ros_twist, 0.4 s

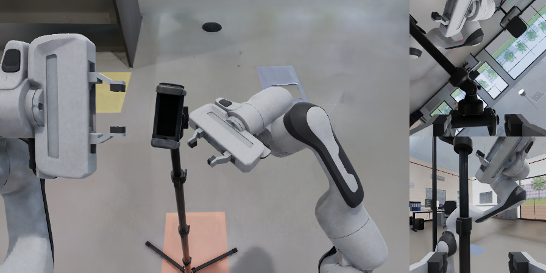R 459 36 815, -66 75 2, 75 66 -1, 55. L 385 160 1021, 0 -100 -2, 73 -1 69, 50. Camera 115 35 1288, 63 -1 -77, 0 -100 1

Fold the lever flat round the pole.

right_twist: {linear: {x: 0.000, y: 0.001, z: 0.000}, angular: {x: 0.00, y: 0.00, z: -0.01}}
right_gripper: {position: 0.055}
left_twist: {linear: {x: 0.000, y: 0.000, z: 0.000}, angular: {x: 0.00, y: 0.00, z: 0.00}}
left_gripper: {position: 0.051}
